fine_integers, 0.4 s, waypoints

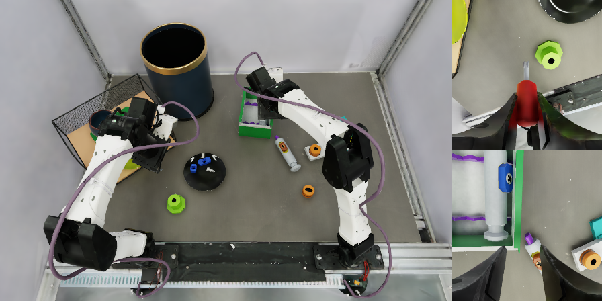R 445 -102 131, 57 -19 -80, -10 -98 16, 42. L 222 265 188, 25 -11 -96, -42 -91 -1, 22. Camera -157 31 965, 48 3 -87, 1 -100 -3
44525,-10201,13052,28160,-637,9045,4168,22242,26462,18795,29934,-6523,4093,2186

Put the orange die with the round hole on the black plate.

37210,-22625,9568,29848,1559,10484,4990,22228,26450,18779,29925,-6535,4091,0
